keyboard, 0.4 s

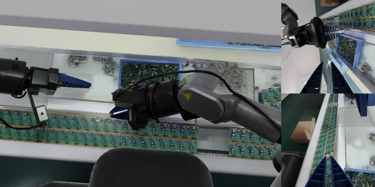R -75 999 141, -77 62 -13, -6 12 99, 9. L -147 924 209, 94 32 -8, -32 95 3, 18. Camera 1127, 0 98 20, 100 0 0

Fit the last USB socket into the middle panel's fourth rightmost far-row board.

R> a41 f39 s2 i3 e3 l13 x9 L> a29 f3 w25 i1 j9 x1
